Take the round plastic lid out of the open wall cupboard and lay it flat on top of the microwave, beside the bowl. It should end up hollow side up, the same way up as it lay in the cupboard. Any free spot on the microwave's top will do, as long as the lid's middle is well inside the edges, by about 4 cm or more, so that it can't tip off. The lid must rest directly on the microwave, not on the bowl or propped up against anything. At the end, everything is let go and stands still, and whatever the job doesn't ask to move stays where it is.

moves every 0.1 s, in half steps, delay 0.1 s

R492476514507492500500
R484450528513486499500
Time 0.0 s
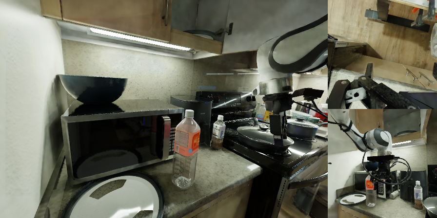C512 R603550354517597482426500433088e633445260

R469408550523472500500
R459374568532462500500
R450350578538456501493
R450340580539454500493
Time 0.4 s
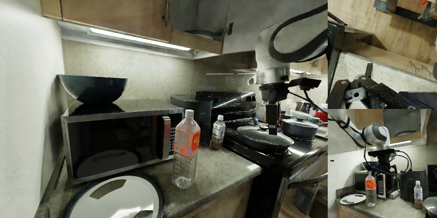C512 R598537362518598497436509424086e634445257

R451338582541452499492
R452340584540450497500
R450342585540450497495
R448342586540450497500
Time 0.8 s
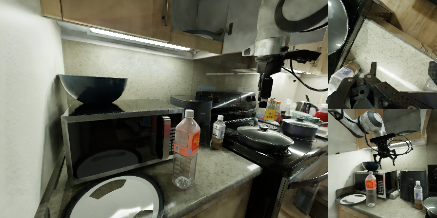C512 R590513374515597521454526415077e636446254

R448342586540452497495
R447342587540452497500
R447342587540452497495
R448342589539452496500
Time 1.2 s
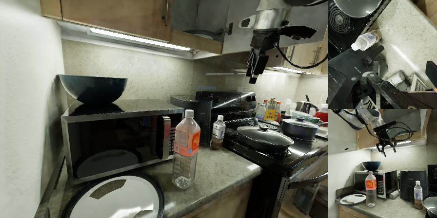C512 R582491386507590543473543414071e637446254

R447344591539452496495
R446344594539452496500
R445346597539452496494
R444344598539452496500
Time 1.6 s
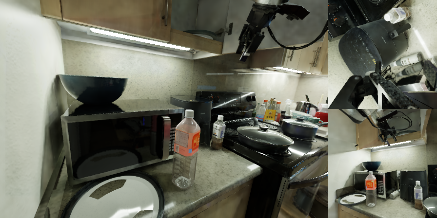C512 R575468397495579561492561421066e637446257

R442344599541452495494
R439342598539454496500
R436346593537454497495
R435348591536454498500
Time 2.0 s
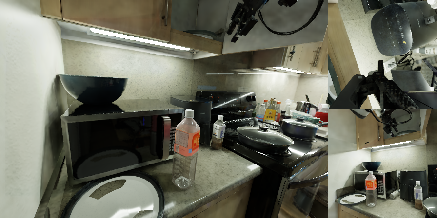C512 R568446409481565573509576435060e635445264

R443370580531460498500
R451390570527466498500
R464428549518478499500
R474454531511486498500
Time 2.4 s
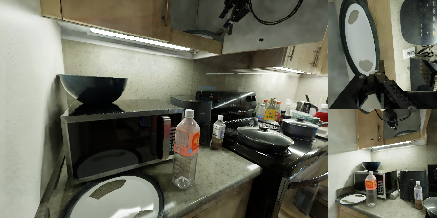C512 R562430418468555577519584448057e632444271

R482474517506492499500
R485482511504494500500
R489484509503494501500
R491486508
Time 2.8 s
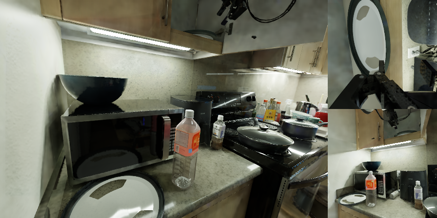C512 R561428420467554578521584450057e631444274

R492490507
R494494506
R498498504
hold
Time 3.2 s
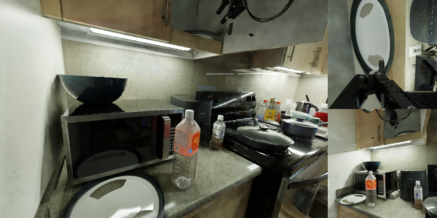C512 R560427421466553577522585451057e630444274

hold
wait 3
R494510517
R487522538
R480536565500502500495
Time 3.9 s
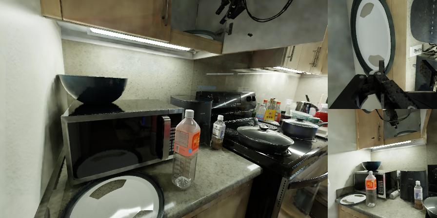C512 R559427422465553577521585451057e629444276

R473544585501504497495
R468546591501504497493
R468542591
R472532574
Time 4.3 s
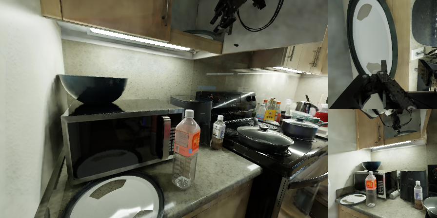C512 R556434432466553577521584451050e624444282

R480524561
R488512539502502499460
R495504524502502499460
R501498513500502500460
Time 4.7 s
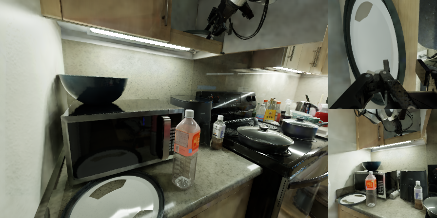C512 R552439440467553578522585451035e618446288

R504496507500500500466
R505496504500500500476
R506500503500500500486
R508484498500502500489
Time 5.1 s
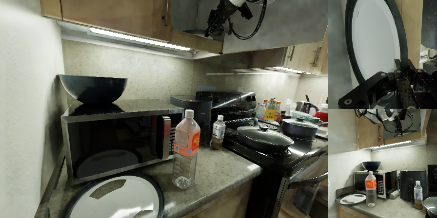C512 R552438441467553578522585452012e617446289

R512466493500502500489
R517450478500502500489
R525442464
R523458468
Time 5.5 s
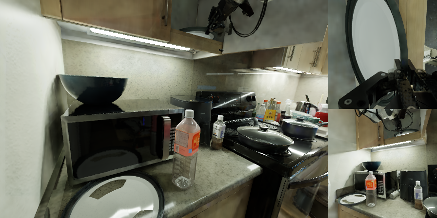C512 R553433440466552579521586453012e618446288

R521476472
R514492480
R510500485
R509502488
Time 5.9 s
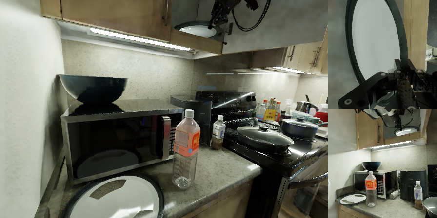C512 R554430438466551579520586453012e619446287

R507502489
R507500489
R506498490
R505498493
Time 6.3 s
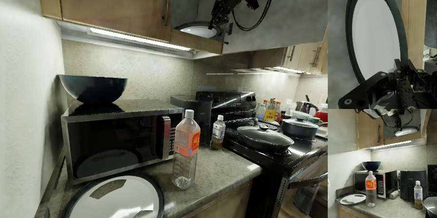C512 R555430437467553578522585452012e619445287

R505500497
hold
R501504502
R498504501
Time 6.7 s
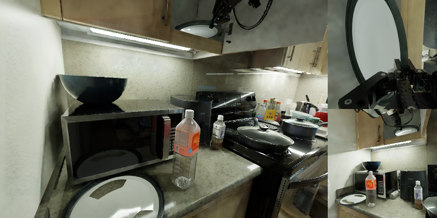C512 R556429436467553578522585452012e619445287

R498504501
R498504501
hold
hold
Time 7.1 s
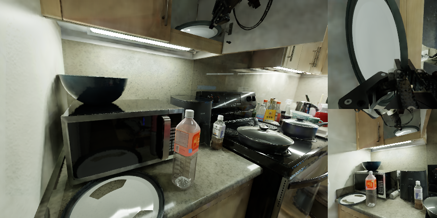C512 R555430436467553578521585451012e619445287

hold
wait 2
R512494472
R525490444
R543484396
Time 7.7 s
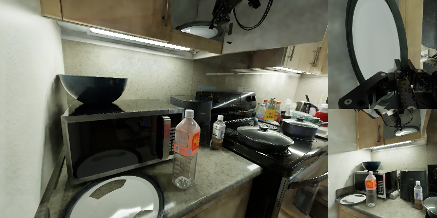C512 R556430435468553579521585451012e622445284

R557482355
R569482325
R576488309
R579496303496496500490
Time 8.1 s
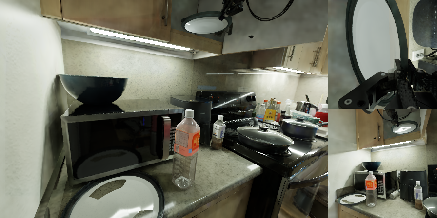C512 R564424416468552580521586453012e633445270

R578502306496496500490
R569524309496494500490
R558542315496494500490
R527592345497490499490
